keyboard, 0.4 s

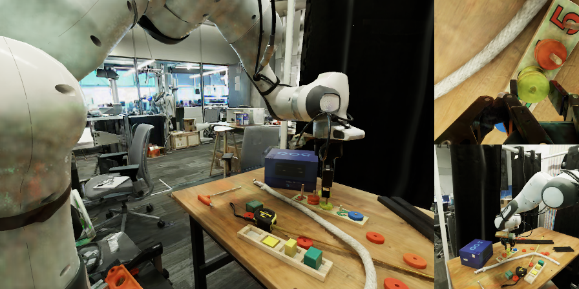R 322 286 612, 0 100 -2, 41 2 91, 36. Camera 355, -1 21 98, 100 3 0

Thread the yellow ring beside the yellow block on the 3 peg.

> x36
